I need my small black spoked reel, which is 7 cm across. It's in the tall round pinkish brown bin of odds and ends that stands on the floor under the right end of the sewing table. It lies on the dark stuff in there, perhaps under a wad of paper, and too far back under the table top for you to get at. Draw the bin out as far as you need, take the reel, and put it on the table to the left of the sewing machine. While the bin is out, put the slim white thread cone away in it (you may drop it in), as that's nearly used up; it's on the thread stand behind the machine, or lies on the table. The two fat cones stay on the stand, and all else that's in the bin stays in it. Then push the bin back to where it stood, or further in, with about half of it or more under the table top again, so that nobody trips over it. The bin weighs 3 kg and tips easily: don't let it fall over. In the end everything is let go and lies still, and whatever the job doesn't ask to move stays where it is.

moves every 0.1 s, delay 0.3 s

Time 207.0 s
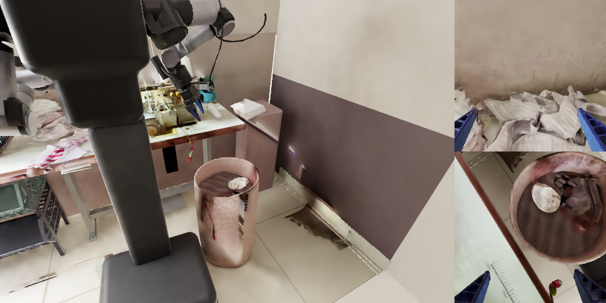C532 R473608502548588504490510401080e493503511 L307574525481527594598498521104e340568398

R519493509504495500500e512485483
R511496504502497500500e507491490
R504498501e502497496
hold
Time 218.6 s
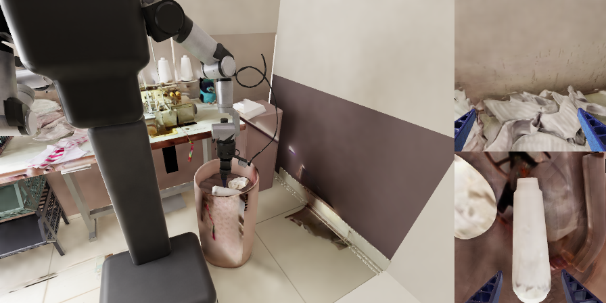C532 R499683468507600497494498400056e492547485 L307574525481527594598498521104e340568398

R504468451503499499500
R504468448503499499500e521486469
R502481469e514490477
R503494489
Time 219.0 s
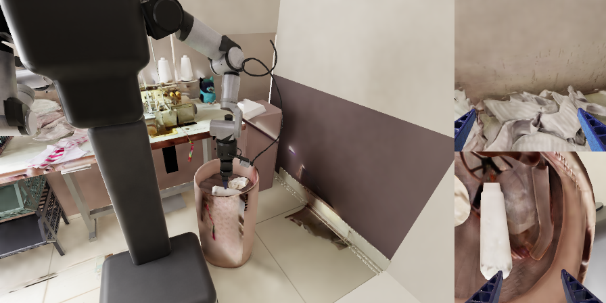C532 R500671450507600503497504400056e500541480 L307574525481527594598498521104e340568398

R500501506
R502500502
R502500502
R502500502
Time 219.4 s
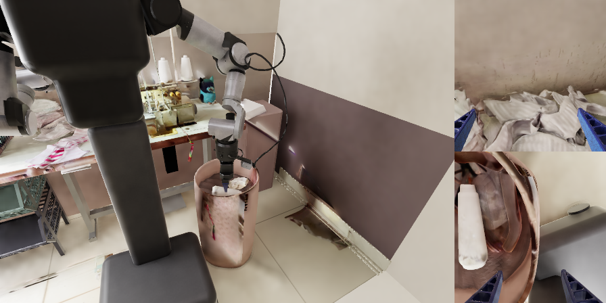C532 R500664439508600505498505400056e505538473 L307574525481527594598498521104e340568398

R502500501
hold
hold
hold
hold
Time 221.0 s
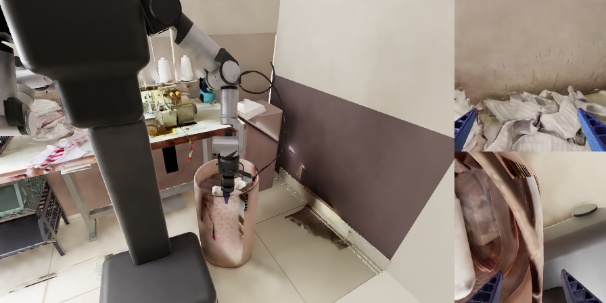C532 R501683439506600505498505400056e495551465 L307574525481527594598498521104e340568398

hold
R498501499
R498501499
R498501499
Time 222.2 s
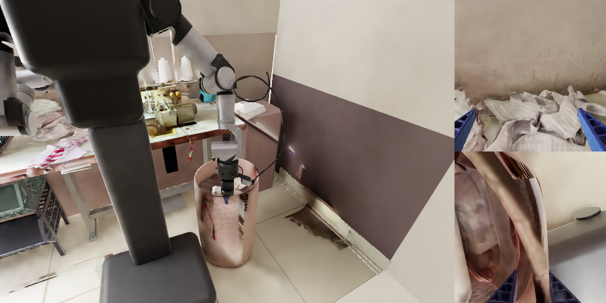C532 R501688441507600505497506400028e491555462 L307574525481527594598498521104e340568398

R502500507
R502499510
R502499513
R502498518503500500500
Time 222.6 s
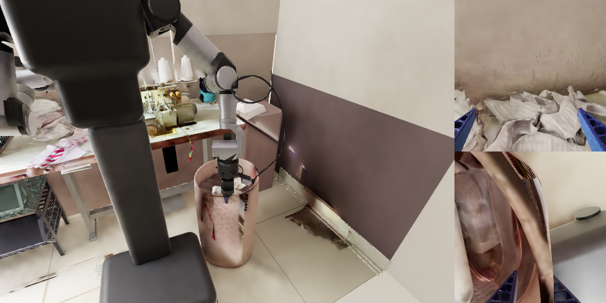C532 R501687441506600505498505400028e494553460 L307574525481527594598498521104e340568398

R503498523504500500500
R503498523504500500500
R503499526505500500500
R503499530505500500500
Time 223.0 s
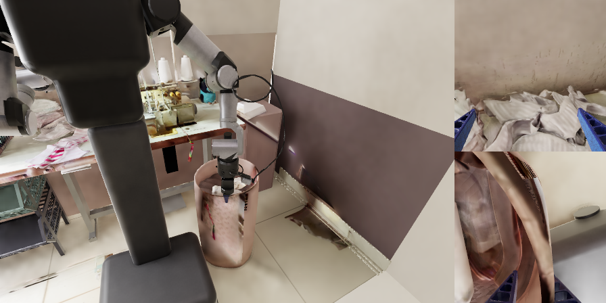C532 R501687442506600504498505400029e494552461 L307574525481527594598498521104e340568398

R503499530505501500500
R502500533506501500500
R502500534506500500500
R501500530506500500500
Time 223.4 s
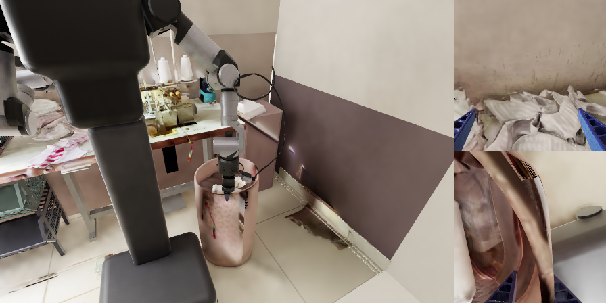C532 R502686445505600505498505400030e495551463 L307574525481527594598498521104e340568398

R502500532506500501500
R501500533506501501500
R503500531505500500500
R503500533506500500500
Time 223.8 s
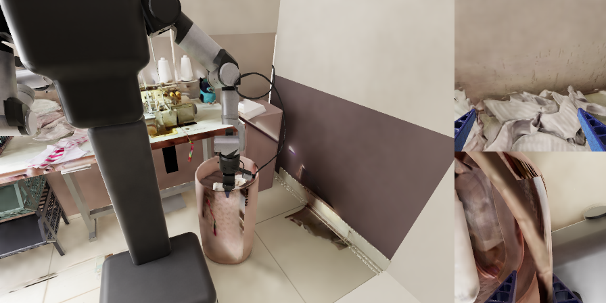C532 R502686449505600507498507400030e496551464 L307574525481527594598498521104e340568398

R502500533506500500500
R502500530506501500500
R502500532506501500500
R502499534506500500500
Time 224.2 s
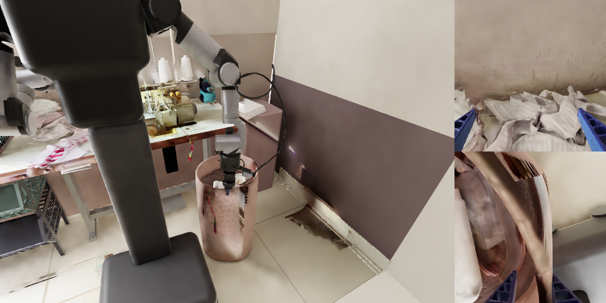C532 R502686454504600509498509400030e496551465 L307574525481527594598498521104e340568398

R502499532505500500500
R502499533506501500500
R502500533506501501500
R502499530505500501500
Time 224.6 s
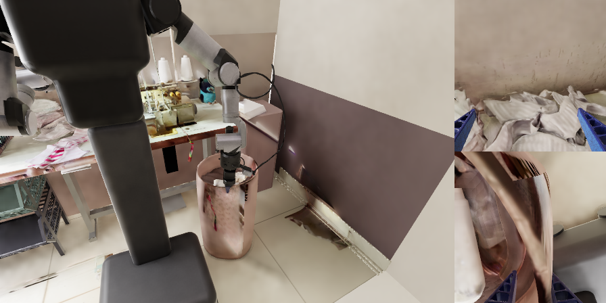C532 R502686459503599511498511401030e496551467 L307574525481527594598498521104e340568398

R502499531506500500500
R500500500500500500500
R500500500
hold
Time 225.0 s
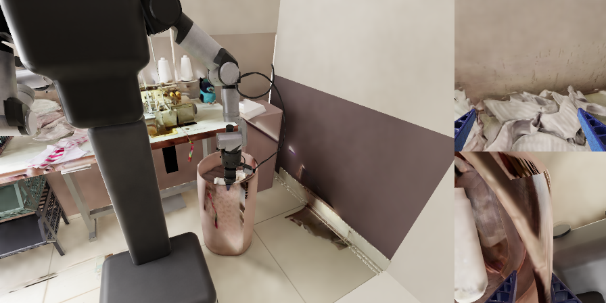C532 R503686461502599512497512401029e496550468 L307574525481527594598498521104e340568398

R500500502
R500500504
R500500506
R500500507
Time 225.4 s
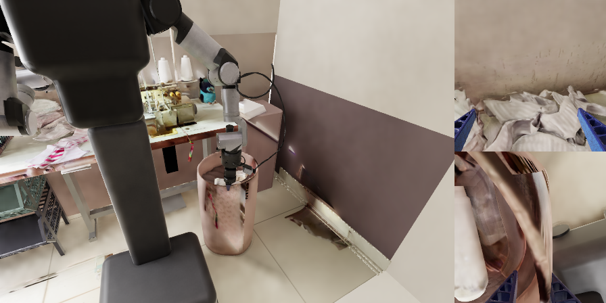C532 R503686462503599512497512401028e496550468 L307574525481527594598498521104e340568398

R500499508502500500500
R500499509
R501499511
R501500513
R501500514503501501500
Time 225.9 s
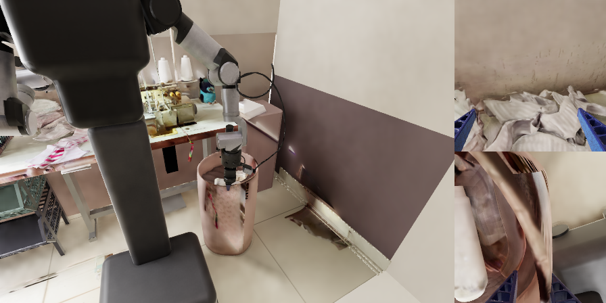C532 R503686462503599511497511401028e496550468 L307574525481527594598498521104e340568398

R501499517503500501500
R501498520504500500500
R502498525504500500500
R502498530505501500500
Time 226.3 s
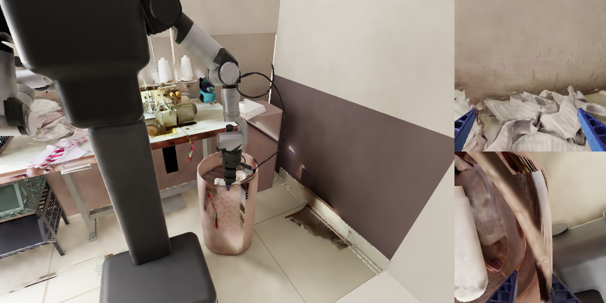C532 R503686462502599511497511401029e496550468 L307574525481527594598498521104e340568398

R502499529505500500500
R502498531506500500500
R501498532506500501500
R500498529505501501500
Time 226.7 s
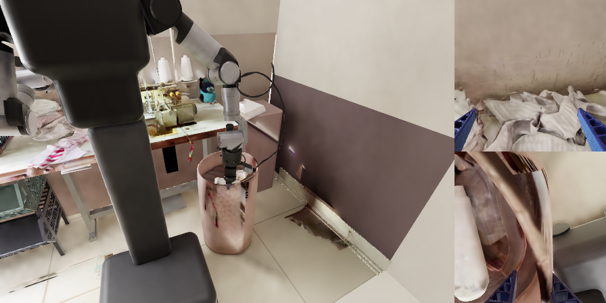C532 R503686464502599511497511401030e496550469 L307574525481527594598498521104e340568398

R501498531506500500500
R502498532506500500500
R501498528505501501500
R501498530506500501500
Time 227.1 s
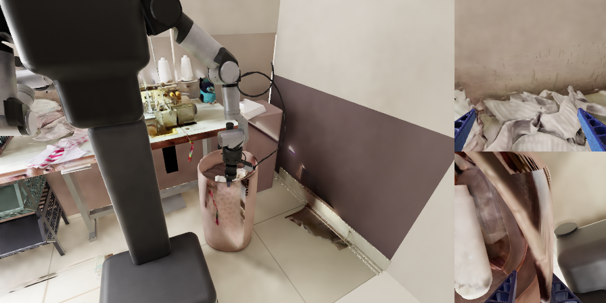C532 R503685469501599514497514401030e496550471 L307574525481527594598498521104e340568398

R501498531506500500500
R501499527505500500500
R499498529505500501500
R500500500500500500500
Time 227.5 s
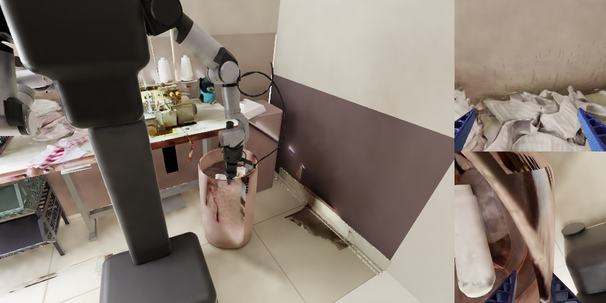C532 R504685474501599516497516401030e496550472 L307574525481527594598498521104e340568398

hold
R500500506
hold
hold
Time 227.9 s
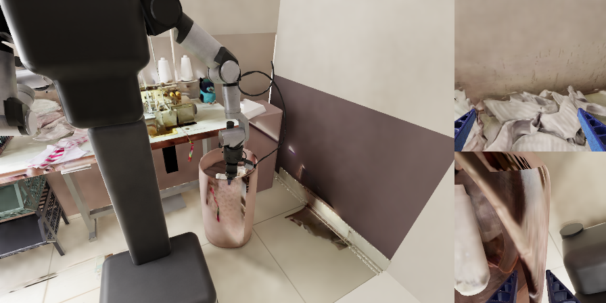C532 R504685472501599515497515401028e496549472 L307574525481527594598498521104e340568398

R501500502
R501500504
R501500505
R501500505
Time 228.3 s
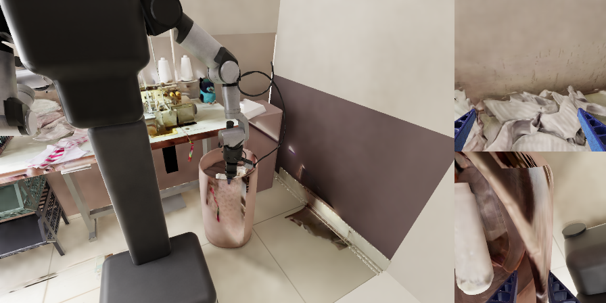C532 R504685473501599516497516401028e496549472 L307574525481527594598498521104e340568398

R502499505
R502499507501500500500
R502499508
R502499510502500500500e501499497
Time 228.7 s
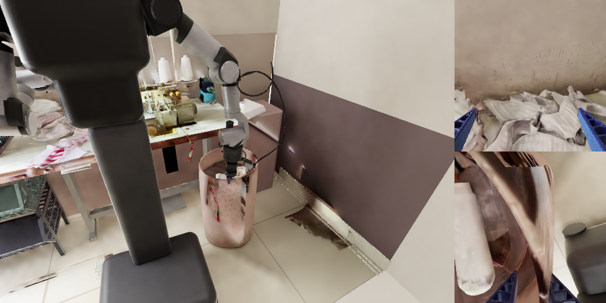C532 R504685474501599515497515401028e496549472 L307574525481527594598498521104e340568398

R502499513e502499498
R502498516503501500500
R502498521504501500500
R503497527505501501500
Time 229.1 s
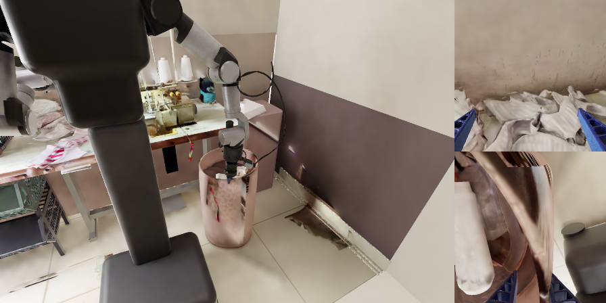C532 R504685474500599515498515401028e496549472 L307574525481527594598498521104e340568398

R502497526505501501500
R501497529505500500500
R500500500500500500500
R500500500
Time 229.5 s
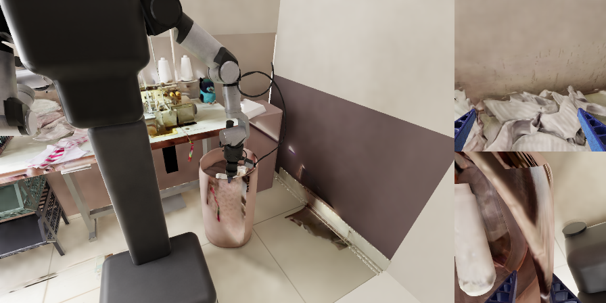C532 R505685476500599515497515401029e496549472 L307574525481527594598498521104e340568398

R500500497
R499500497
R500500500
R499500503
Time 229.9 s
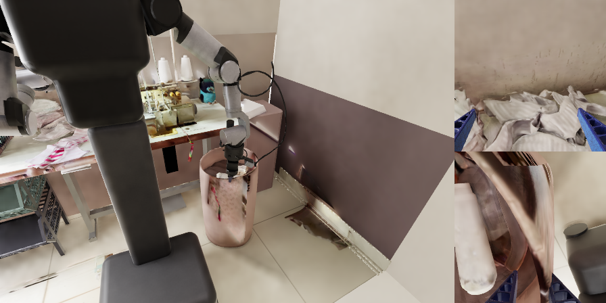C532 R505684476500599515497515401028e496549472 L307574525481527594598498521104e340568398

R500500504501500500500
R500500504
R500500505
R501500507
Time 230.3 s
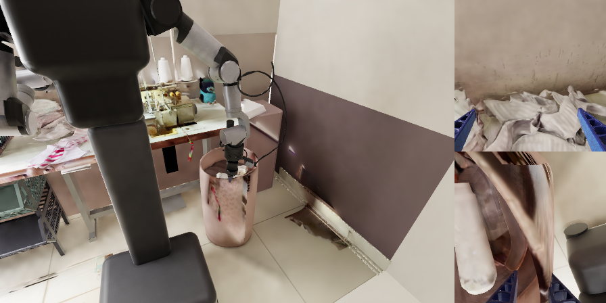C532 R505684476500599515497515401028e496549472 L307574525481527594598498521104e340568398

R500500508502500500500
R500500510
R500499513
R500499516
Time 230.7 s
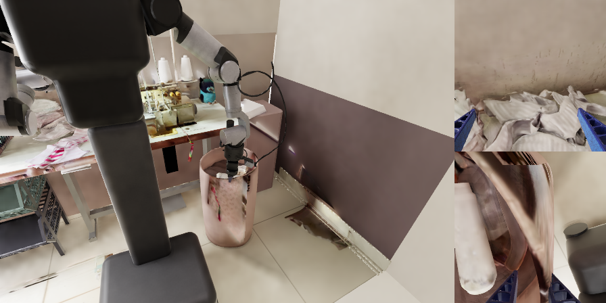C532 R505685476500599515497515401028e496549472 L307574525481527594598498521104e340568398

R500498521504501501500
R501497527505501501500
R500498526505500500500
R499498528505500500500
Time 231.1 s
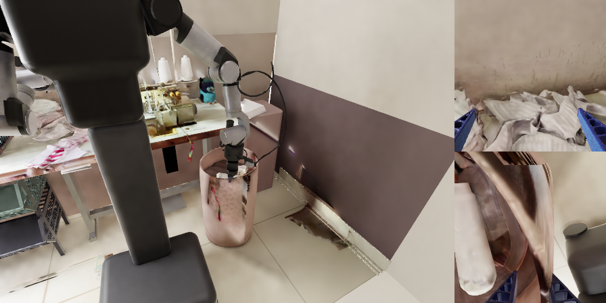C532 R505685476500599515497515401029e496549473 L307574525481527594598498521104e340568398

R499497530506501501500
R499497527505500501500
R500500500500500500500
R500500500
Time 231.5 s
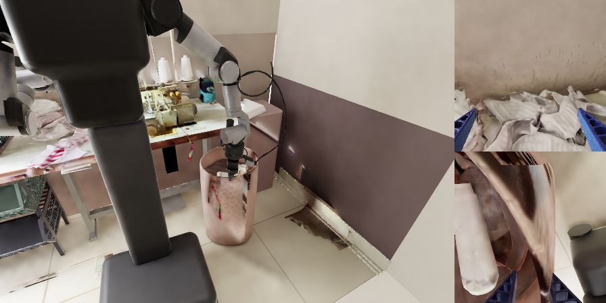C532 R505684480500599517496517401030e496549473 L307574525481527594598498521104e340568398

R500500497
R500500498
R500500500
R499500503501500500500
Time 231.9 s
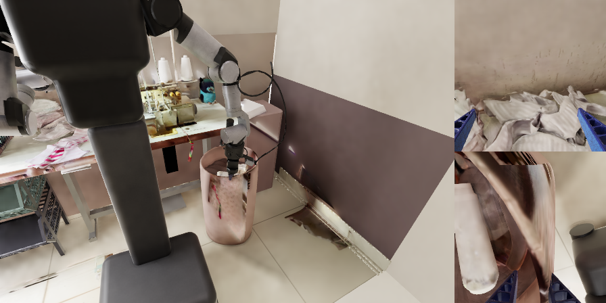C532 R505684480500599516496516401028e496549474 L307574525481527594598498521104e340568398

R499500504
R499500504
R499500505
R499500507502500501500
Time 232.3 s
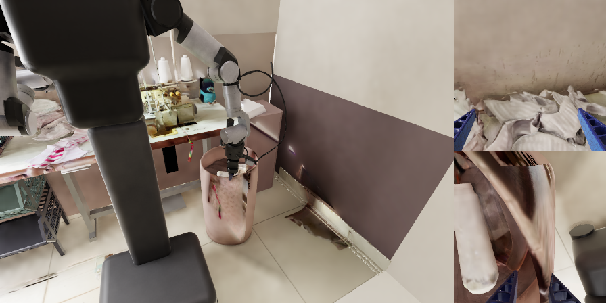C532 R506684480500599517497517401028e496549473 L307574525481527594598498521104e340568398

R499500509
R500499510
R499499513
R499498516503500500500
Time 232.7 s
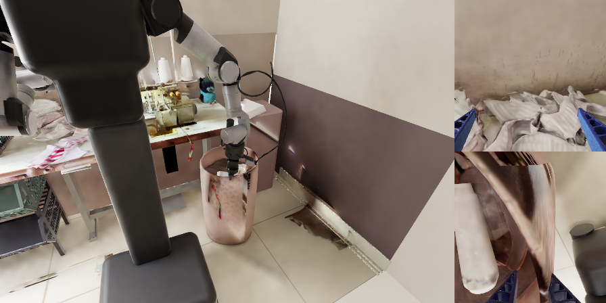C532 R506684480500599517497517402028e495549473 L307574525481527594598498521104e340568398

R499498521504500500500
R499497527505501501500
R499497526505501501500
R499497529506500501500
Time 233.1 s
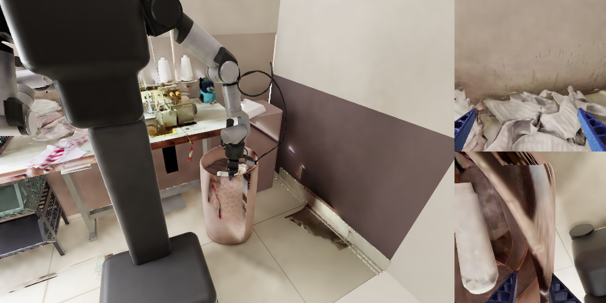C532 R506684480500599517497517401029e495549474 L307574525481527594598498521104e340568398

R498497530506500501500
R498498526505500501500
R497498527505501501500
R497498527505500501500
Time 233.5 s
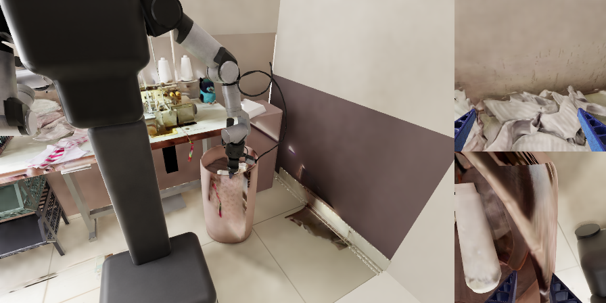C532 R506684484500598519497519402030e495549474 L307574525481527594598498521104e340568398

R500500500500500500500
R500500500
R500500497
R500500497
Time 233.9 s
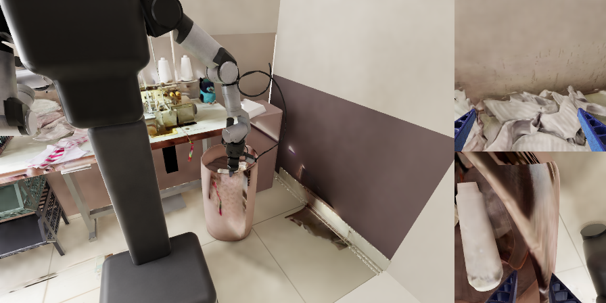C532 R506684487499598521497521402029e494550475 L307574525481527594598498521104e340568398

R500500500
R500500503501500500500
R500500504
R500500504
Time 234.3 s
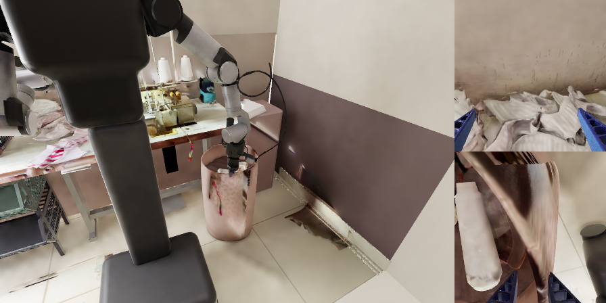C532 R506684486499598521496521402028e494550475 L307574525481527594598498521104e340568398

R500500505
R500500506501500501500
R499499508
R499499510
